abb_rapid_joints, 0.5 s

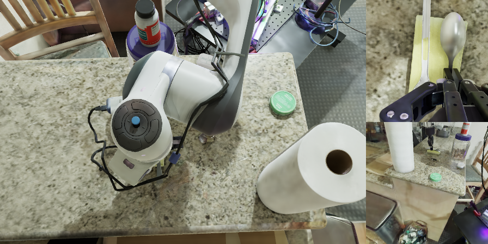R joints 16 45 2 -60 -6 96 -31, 691 199 37, -12 -14 -98, -76 65 0, 5. Camera 792 382 733, -26 -25 -93, -67 74 0
MoveAbsJ [16.4,45.5,2.3,-59.9,-6.2,95.9,-31.2], vmax, fine, tool0;
g_MoveTo 5.5;

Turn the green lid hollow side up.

MoveAbsJ [16.4,45.5,2.3,-59.9,-6.2,95.5,-31.2], vmax, fine, tool0;
g_MoveTo 21.6;
